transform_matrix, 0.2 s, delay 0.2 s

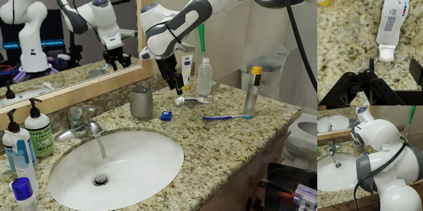R 572 -372 70, -22 -26 -94, -77 64 1, 57. Camera 246 626 527, 33 -83 -45, -93 -37 0
matrix: -0.604 -0.765 -0.225 0.572 -0.721 0.644 -0.256 -0.372 0.341 0.007 -0.940 0.070; gripper: 0.057

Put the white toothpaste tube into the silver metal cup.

matrix: -0.604 -0.766 -0.221 0.563 -0.720 0.643 -0.259 -0.382 0.341 0.003 -0.940 0.020; gripper: 0.058
